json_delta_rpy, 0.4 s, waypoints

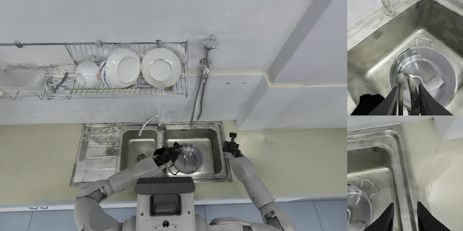R 544 -438 178, 63 -11 -77, -17 -99 0, 27. L 507 -72 151, 56 -53 -64, -69 -72 0, 25. Camera 44 -11 1518, 48 -3 -88, -2 -100 2

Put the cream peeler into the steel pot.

{"right": {"position": {"x": -1.0, "y": 1.3, "z": -1.6}, "rotation": {"roll": 0.0, "pitch": -0.1, "yaw": 0.0}, "grip": 0.31}, "left": {"position": {"x": 5.9, "y": -8.1, "z": -7.5}, "rotation": {"roll": 0.5, "pitch": 0.0, "yaw": -0.6}, "grip": 0.00}}
